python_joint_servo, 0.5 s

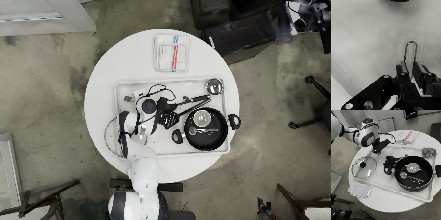R joints -12 74 15 -70 -5 146 -74, 730 26 52, 8 19 -98, -95 32 -1, 16. Camera 650 -115 1526, 4 0 -100, 8 -100 0
arm.servo_j([-0.207, 1.298, 0.265, -1.227, -0.082, 2.556, -1.299])
arm.gripper.move(0.016)

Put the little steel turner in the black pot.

arm.servo_j([-0.226, 1.230, 0.270, -1.314, -0.075, 2.561, -1.286])
arm.gripper.move(0.000)
